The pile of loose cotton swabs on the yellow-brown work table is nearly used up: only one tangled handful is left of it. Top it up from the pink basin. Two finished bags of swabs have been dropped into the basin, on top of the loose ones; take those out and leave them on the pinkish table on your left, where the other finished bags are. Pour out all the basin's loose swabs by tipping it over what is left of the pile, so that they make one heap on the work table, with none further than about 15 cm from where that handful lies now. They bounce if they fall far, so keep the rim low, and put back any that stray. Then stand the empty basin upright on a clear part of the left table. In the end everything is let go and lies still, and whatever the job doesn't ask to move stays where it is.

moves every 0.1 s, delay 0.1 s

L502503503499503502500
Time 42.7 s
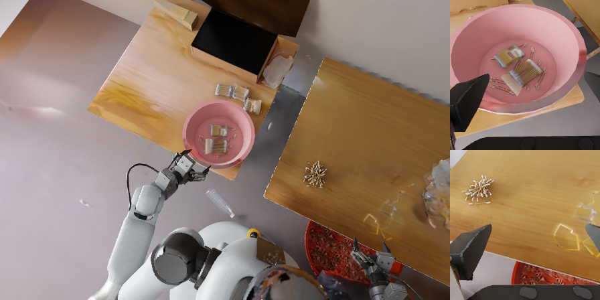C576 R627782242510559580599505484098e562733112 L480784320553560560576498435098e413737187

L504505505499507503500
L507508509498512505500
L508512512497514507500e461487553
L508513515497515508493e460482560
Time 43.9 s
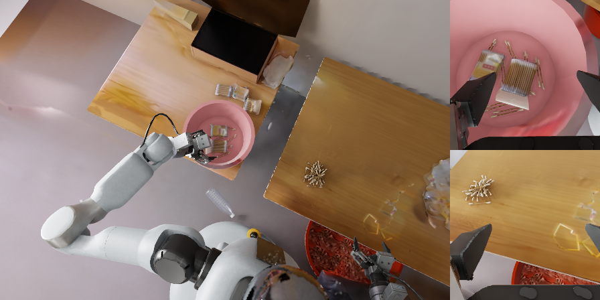C576 R627782242510559580599505484098e562733112 L492798332557581515523502403085e390712253

L503510513498511507500e511437566
L501510510498509506500
L498507506499505504500
L495507505499504504500
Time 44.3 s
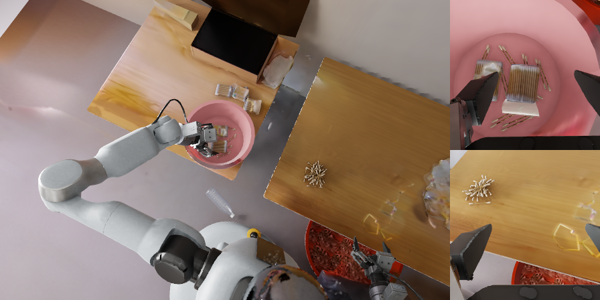C576 R627782242510559580599505484098e562733112 L494801335552585505509500400082e397688278

L500507502498504502500
L502504507500505503500
L501505505499504503500
L502503505499504502500
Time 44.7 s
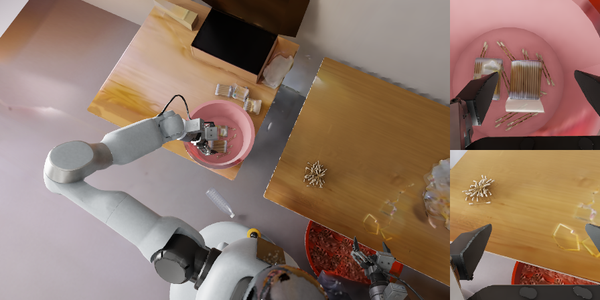C576 R627782242510559580599505484098e562733112 L494803336550587500502499400082e403680287

L502504505500504502500
L501503504500504502500
L501501503
hold
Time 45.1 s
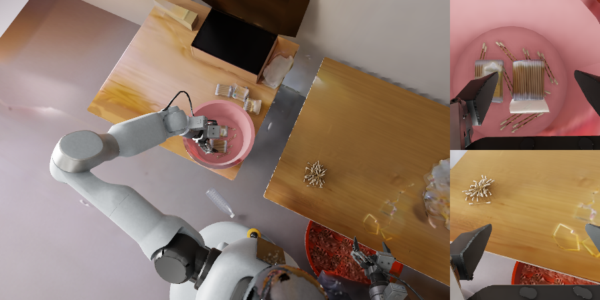C576 R627782242510559580599505484098e562733112 L495804338548588498498499400082e407678291

hold
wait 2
L501506500
L502512500
L502521500500501500494
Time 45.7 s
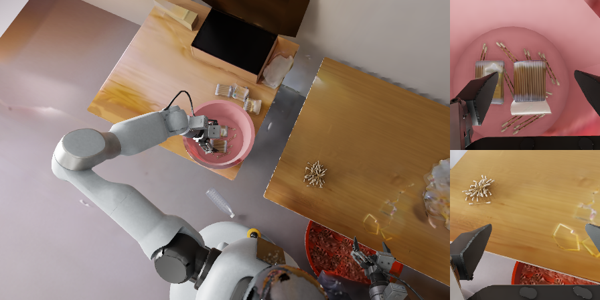C576 R627782242510559580599505484098e562733112 L496807338548588498497499400081e410678294

L503526501500502500494
L501529501500501501494
L500527501
L500516500
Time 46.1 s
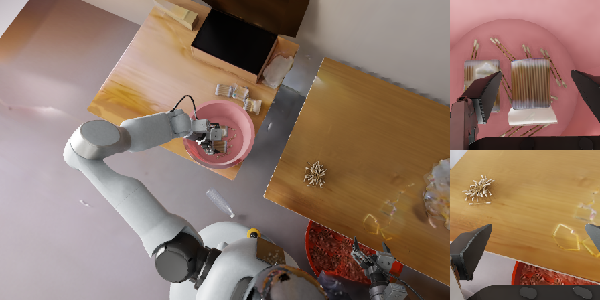C576 R627782242510559580599505484098e562733112 L497817338548588497496499400075e415680299

L499514501
L501514502500501499500
L499515500
L499509502
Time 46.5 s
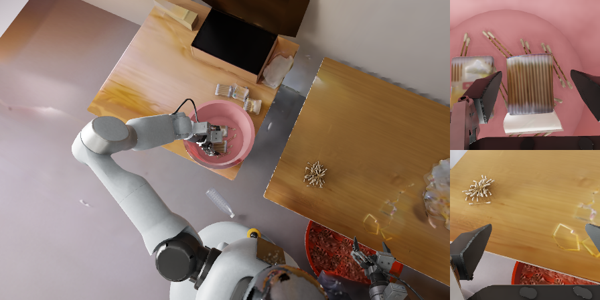C576 R627782242510559580599505484098e562733112 L497823337548587496495498400075e418682303

L500507502
L500507501
L499507500
L500506501
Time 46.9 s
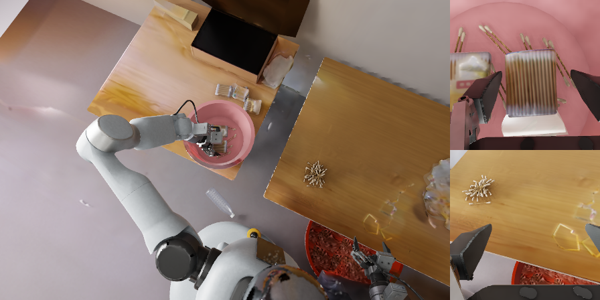C576 R627782242510559580599505484098e562733112 L496826337548588496495498400075e420684305

L501506502
L500506501
L499506501
L500504501
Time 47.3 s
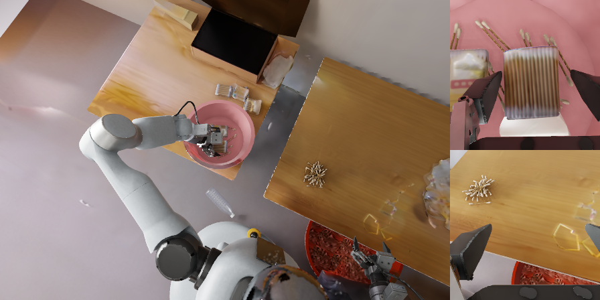C576 R627782242510559580599505484098e562733112 L496828337548588496495498400075e421685305

L500501501500500500461
L500500501500500500461
L500500500500500500473
L500500500500500500479
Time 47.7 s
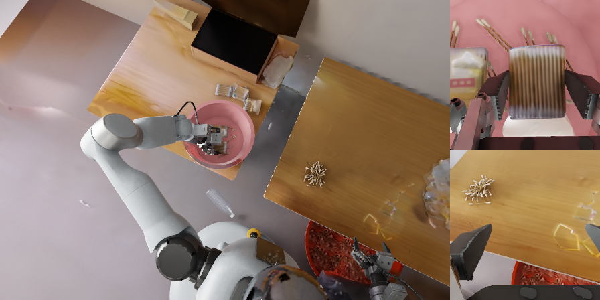C576 R627782242510559580599505484098e562733112 L496828338548588496495498400058e421685305

L500500500500500500479
L500500500500500500479
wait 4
L500489501
L500479501
L498473510501498500490
L494473516500496500490
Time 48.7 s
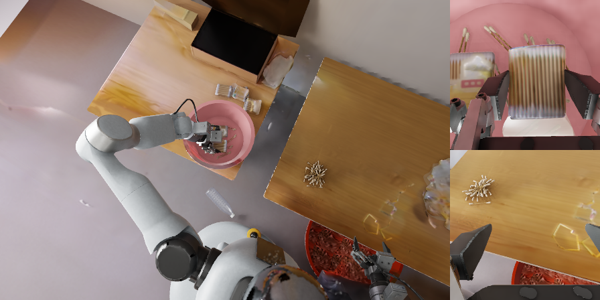C576 R627782242510559580599505484098e562733112 L496820340548588497497498400058e418682303

L492475523500495500490
L490479527500495500490
L489481528501494500490
L489480529501494501490
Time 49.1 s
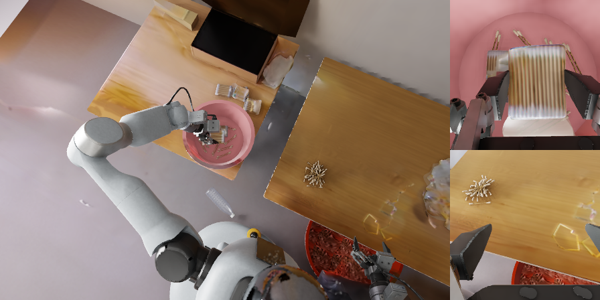C576 R627782242510559580599505484098e562733112 L492811350548588501504498400058e415679300

L490480528500494500490
L490480530501494500490
L488483530501494500490
L489484531500494500490
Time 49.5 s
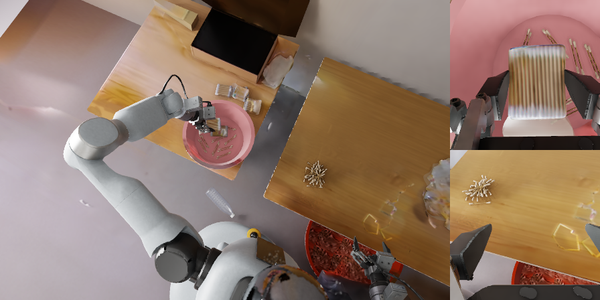C576 R627782242510559580599505484098e562733112 L488804362548588504513498401058e415678299

L487487533500493501490
L488489534501493500490e503503503
L487494533501493500490e504505505
L486496533500493500490
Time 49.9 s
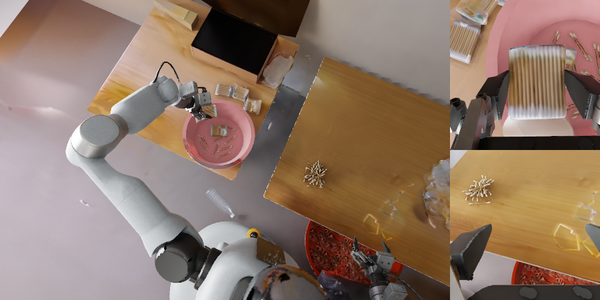C576 R627782242510559580599505484098e562733112 L484800375548587509522498402058e417678301

L486498534500493501490
L486499535501492501490
L485504533500492501490
L486507533500493501490
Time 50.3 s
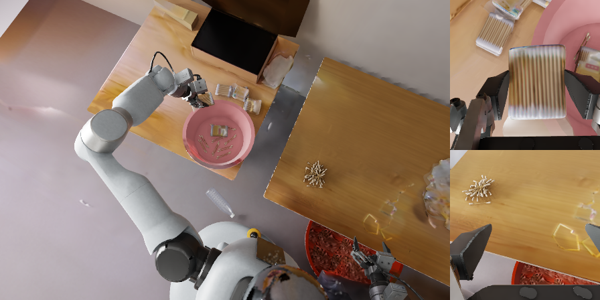C576 R627782242510559580599505484098e562733112 L480800387547588513531498405058e422681305

L486514531501494501490
L487518529501495500490
L488525523500496501490
L490527521500496501490
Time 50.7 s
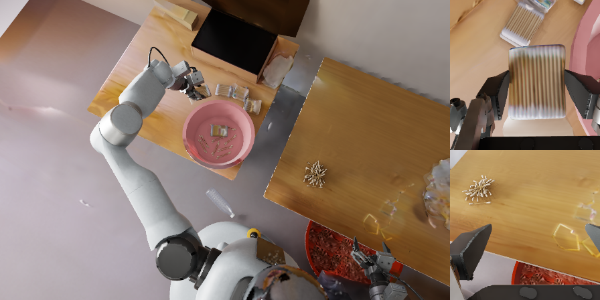C576 R627782242510559580599505484098e562733112 L476809399545588517538498408058e430689311

L491529517
L490529516501498501490
L492517511
L495514507
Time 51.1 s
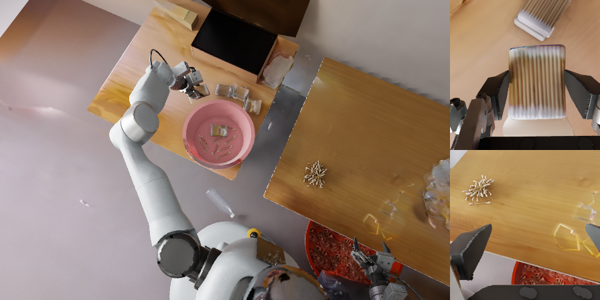C576 R627782242510559580599505484098e562733112 L474819403544588518540499408058e437698315

L498516506
L497518504499499500490
L496510504
L497507504
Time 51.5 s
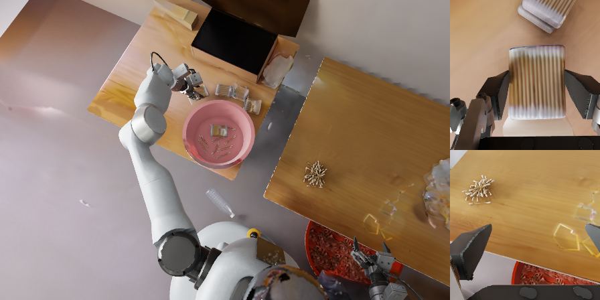C576 R627782242510559580599505484098e562733112 L473824404544588518541498409058e440704316

L499508502
L500509500
L499506500
L500505501
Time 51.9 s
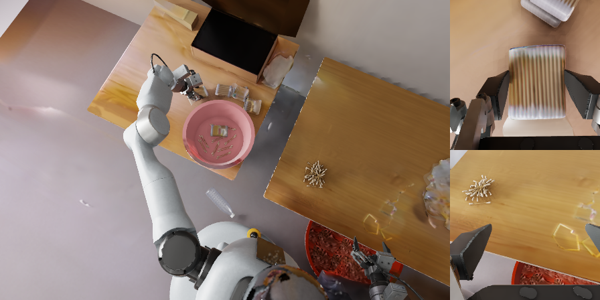C576 R627782242510559580599505484098e562733112 L473827405544588518541498409058e441707316

L500505501
L500506500
L499505500e507501502
L500503500500500500514e506499502
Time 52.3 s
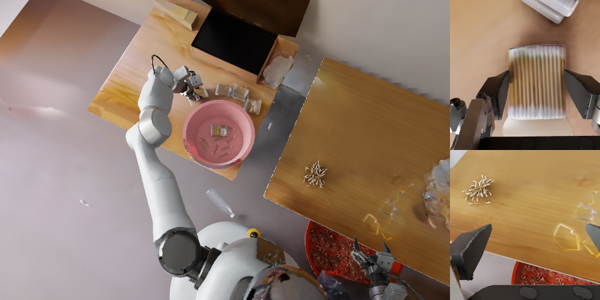C576 R627782242510559580599505484098e562733112 L474829405545587519542498409058e443709316

L497501500500501501512
L498499501501500501510
hold
hold
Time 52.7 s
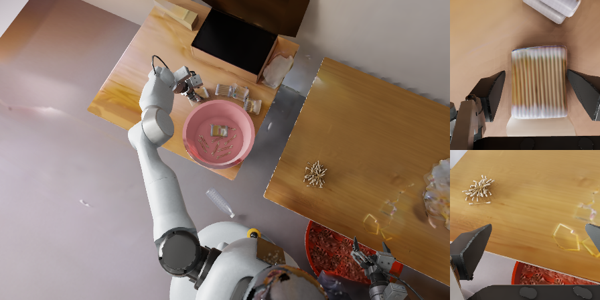C576 R627782242510559580599505484098e562733112 L474829405544588519541499409069e444708317

L497501499
L497501500
hold
hold
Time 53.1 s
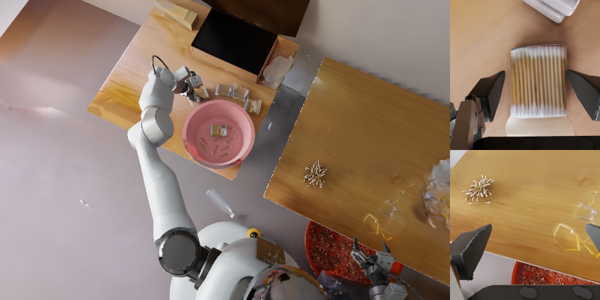C576 R627782242510559580599505484098e562733112 L473830405544588519541499409069e443707317

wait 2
L500489500
L501478499
L504467497500501499500
L507464491499502499500
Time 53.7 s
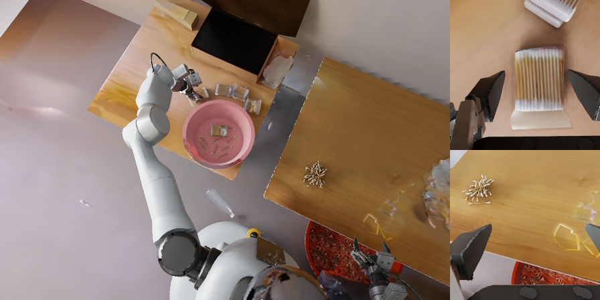C576 R627782242510559580599505484098e562733112 L473822405544588519541499409069e440700316

L508464490499503500500
L509466488500504500500
L511468485500504500500
L511469482499505501500
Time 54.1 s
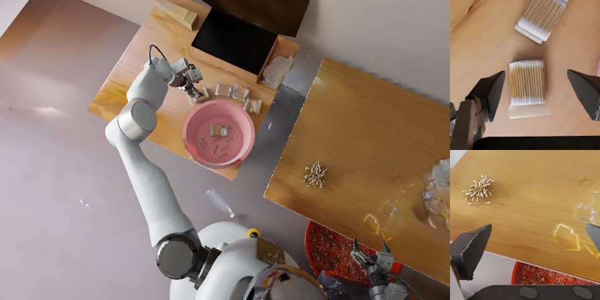C576 R627782242510559580599505484098e562733112 L474807400543589517537500407069e434687313

L515476476499508502500
L517482471499510502500
L517491466498511502500
L518496466499511502500
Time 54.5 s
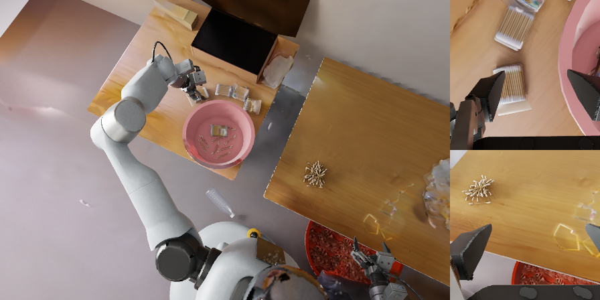C576 R627782242510559580599505484098e562733112 L480800390541590510524500403069e430677310

L518501465499511503505
L519503464499510502505
L519504465499509502500e494495495
L518506465499508502500
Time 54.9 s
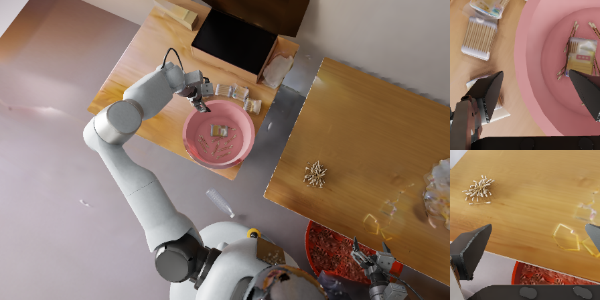C576 R627782242510559580599505484098e562733112 L486801374538593503509500400073e428673307

L513503479499505500500
L511503481499504500500
L510504481500504501500
L511505479499504501500
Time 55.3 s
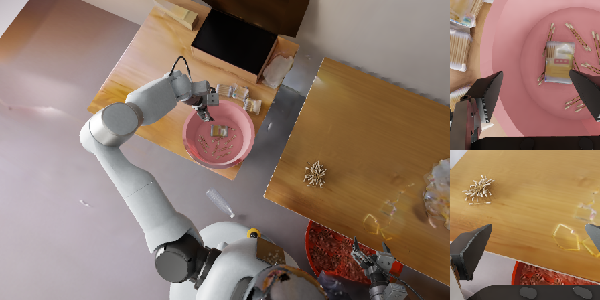C576 R627782242510559580599505484098e562733112 L490803367537593501504500400073e427672306

L506502487
L505502490500502500500
L506502491500502500500
L506503489499502501500
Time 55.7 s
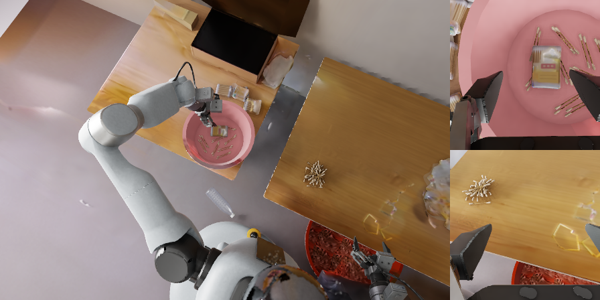C576 R627782242510559580599505484098e562733112 L492804362536593499500499400073e427671306

L504502492
L504501493500502500500
L503501494
L504500495
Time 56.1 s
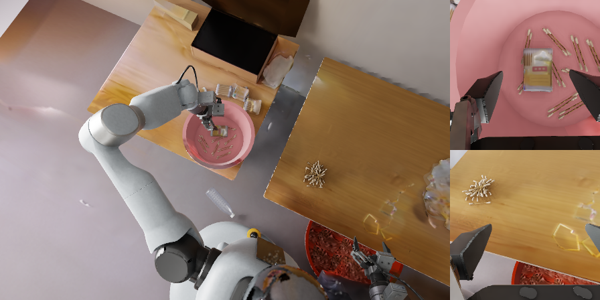C576 R627782242510559580599505484098e562733112 L494805359536593498499499400073e427671306

L503500495500501500500
L503501495
L502501497
L501500498
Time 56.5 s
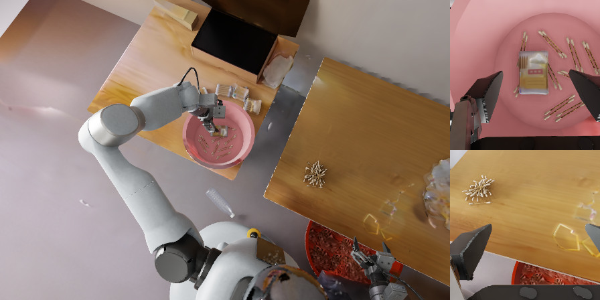C576 R627782242510559580599505484098e562733112 L495805357536593498498498400073e427670306

hold
hold
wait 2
L500507501
L500515500
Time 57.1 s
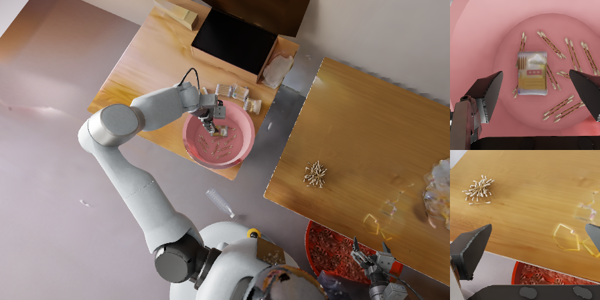C576 R627782242510559580599505484098e562733112 L494806357536593498498499400073e428671307

L501525500
L502530501500501500500
L501520500
L501516501
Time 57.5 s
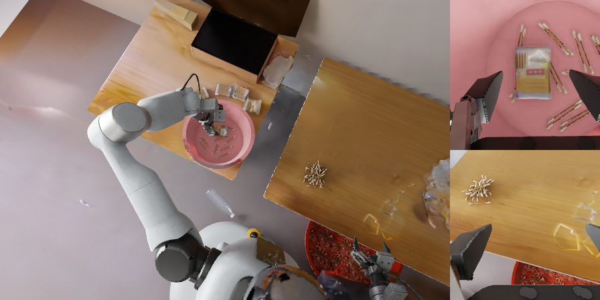C576 R627782242510559580599505484098e562733112 L494817357535594497497498400073e431677310

L503517502
L501519500
L501511501
L502508502
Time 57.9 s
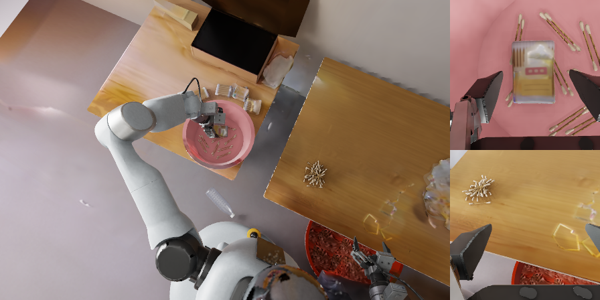C576 R627782242510559580599505484098e562733112 L494823357535594497497498400073e433680312

L502508502
L502508500
L502506501
L503505501
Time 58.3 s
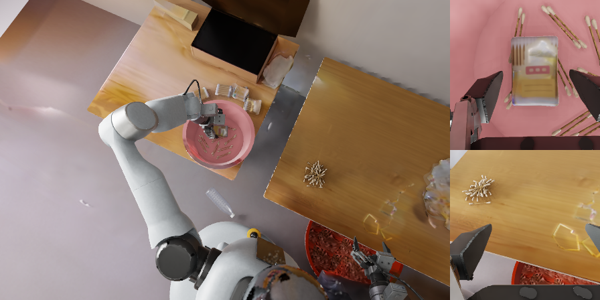C576 R627782242510559580599505484098e562733112 L494826357535594497497498400073e435682313

L503505501
L503505501
L502505501
L502503501e498505500
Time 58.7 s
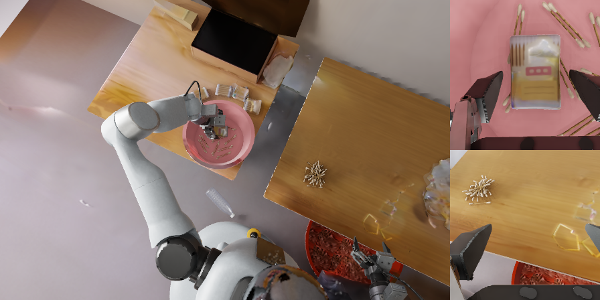C576 R627782242510559580599505484098e562733112 L494828357535594498497499400073e435683314

L503501501500500500463
L501500501500500500463
L501500500500500499474
L501500500500500499485
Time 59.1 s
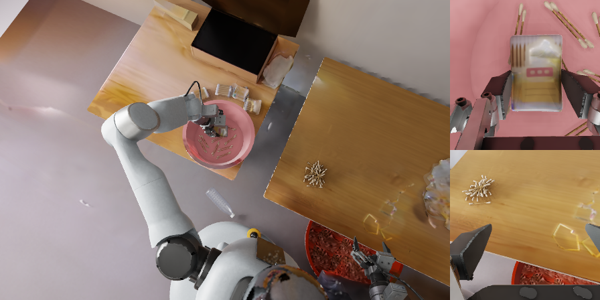C576 R627782242510559580599505484098e562733112 L494828357535594498497499400052e435684313

L501500500500500500485
L501500500500500500485
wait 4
L501489500
L500478500
L495469504500499500490
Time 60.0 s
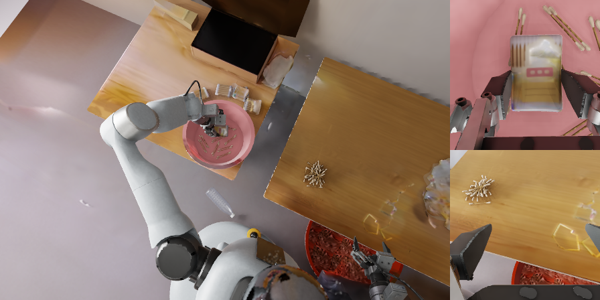C576 R627782242510559580599505484098e562733112 L495824358535593498497499400052e433681312

L491466505500497500490
L489466508500495500490
L488468508500495500490
L484472512500493500490
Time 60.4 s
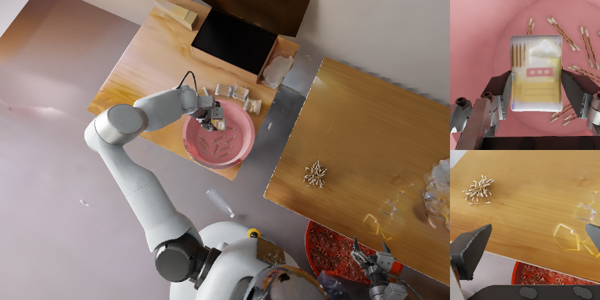C576 R627782242510559580599505484098e562733112 L490809362535594500504499400052e425675306

L481476514500491500490
L476484518500489500490e482501487
L474490521500488500490e484505490
L472495523500488500490
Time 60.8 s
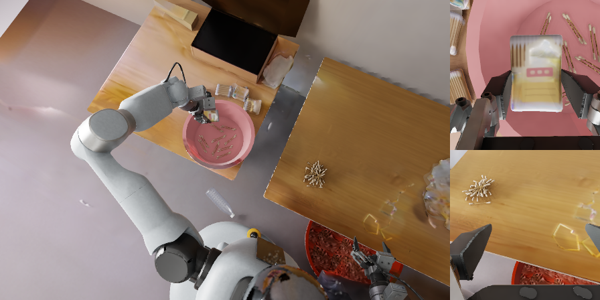C576 R627782242510559580599505484098e562733112 L482803368535594505518498402052e420674302

L473497523500488500490
L471500523500487500490
L470500523500487500490
L469500524501487501490
